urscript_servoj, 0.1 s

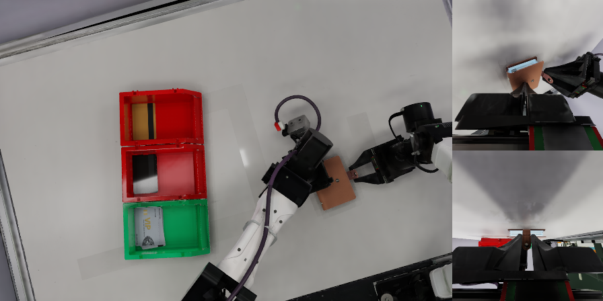R joints -9 107 59 -49 -24 75, 282 -243 26, -5 42 -90, -99 -10 1, 20. L joints -51 138 110 -37 17 -60, 287 -164 34, 4 -50 -86, 8 -86 51, 0. Camera 294 66 1162, 10 -3 -99, -27 -96 0
servoj([-0.1541, 1.8750, 1.0333, -0.8502, -0.4197, 1.3035]) # right
rq_move(195) # right
servoj([-0.8860, 2.4030, 1.9259, -0.6437, 0.2934, -1.0426]) # left
rq_move(255) # left

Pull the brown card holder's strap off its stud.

servoj([-0.1580, 1.8738, 1.0384, -0.8513, -0.4081, 1.3082]) # right
rq_move(204) # right
servoj([-0.8864, 2.4180, 1.9582, -0.6896, 0.2819, -1.0413]) # left
